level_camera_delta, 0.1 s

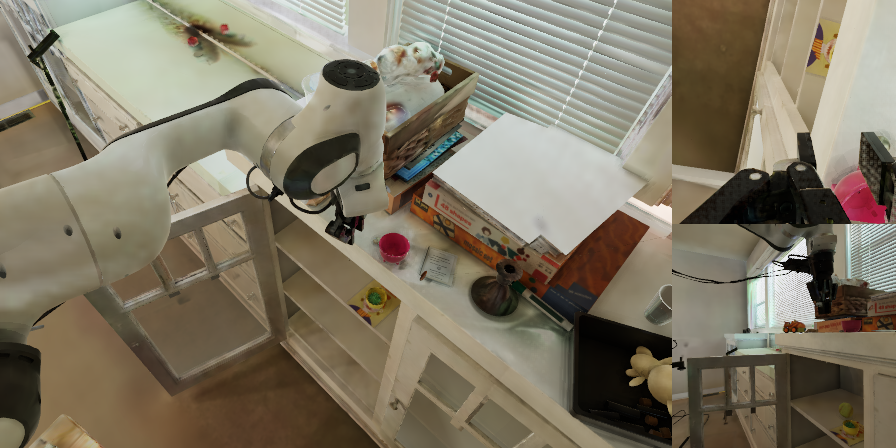R 33 623 492, 5 100 8, 53 -10 84, 30. Camera 1081, 0 77 63, 100 0 0

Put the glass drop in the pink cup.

R533492525494517499499
